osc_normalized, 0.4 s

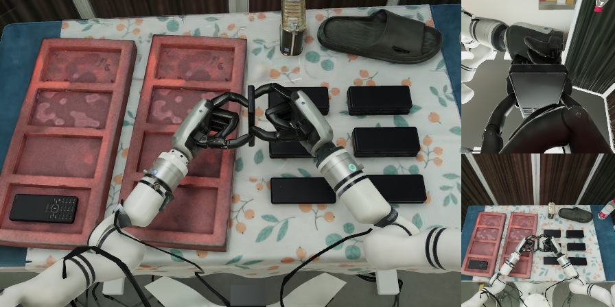R 412 -6 185, -1 85 53, 100 0 0, 54, tips -36 88 123, -51 132 138, -41 82 79, -53 83 61, -69 81 50. L 413 4 159, 1 -86 50, 100 1 0, 54, tips 35 86 122, 58 130 138, 53 77 89, 60 78 64, 75 77 52. Camera 1 -3 890, 43 5 -90, 2 -100 -4

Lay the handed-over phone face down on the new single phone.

[-0.007, -0.034, -0.006, -0.078, 0.010, 0.001, 0.28, 0.000, 0.000, 0.000, 0.000, 0.000, 0.000, 0.000, 0.000, 0.000, 0.000, 0.000, 0.000, 0.000, 0.000, 0.000, -0.006, 0.059, -0.009, 0.070, -0.002, -0.003, -0.43, 0.006, -0.011, 0.012, -0.001, 0.048, 0.003, 0.000, 0.000, 0.000, 0.000, 0.000, 0.000, 0.000, 0.000, 0.000]
